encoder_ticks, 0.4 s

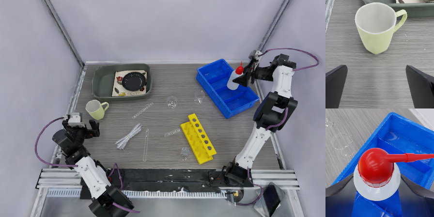R joints -26 126 118 -70 -70 -76, 472 -367 197, 47 82 -33, 86 -50 -1, 57. L joints 45 30 12 -3 43 14, 234 386 127, 96 1 -26, 1 -100 1, 86. Camera -171 -10 951, 51 3 -86, 1 -100 -2
1754,3481,3393,1254,1252,1181,57,2561,2387,2185,2009,2535,2211,86

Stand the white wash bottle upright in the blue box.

1754,3494,3280,1391,1252,1182,16,2561,2387,2185,2009,2535,2211,86
